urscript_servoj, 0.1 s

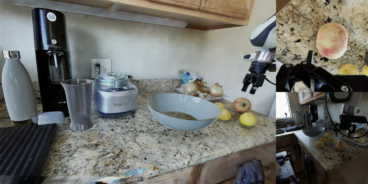R joints -3 6 -22 -124 18 124 -86, 499 -180 112, 1 21 -98, -76 63 13, 88. Camera 79 658 307, 87 -38 -30, -39 -92 6
servoj([-0.0476, 0.1090, -0.3842, -2.1626, 0.3081, 2.1711, -1.4950])
rq_move(0)

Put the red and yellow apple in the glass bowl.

servoj([-0.0521, 0.1289, -0.3802, -2.1500, 0.3123, 2.1709, -1.5005])
